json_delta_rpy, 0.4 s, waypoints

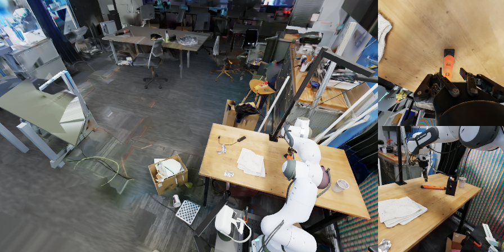R 700 -144 81, -17 -17 -97, 74 -67 -1, 60. Camera -365 410 1286, 66 22 -72, 32 -95 0

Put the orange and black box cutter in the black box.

{"arm": {"position": {"x": -12.3, "y": -16.9, "z": -67.5}, "rotation": {"roll": -0.2, "pitch": 0.1, "yaw": -0.2}, "grip": 0.68}}
